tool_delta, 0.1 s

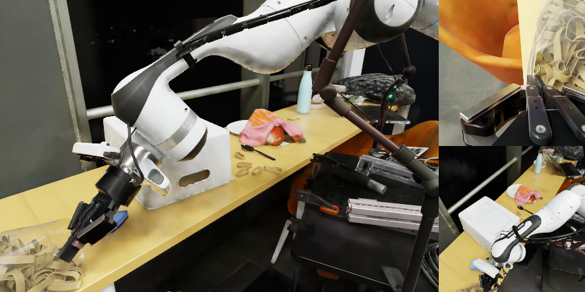R -262 358 389, -50 55 -67, -68 24 70, 5. Camera 430, 0 38 93, 100 0 0

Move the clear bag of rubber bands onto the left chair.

R494498508498500500495
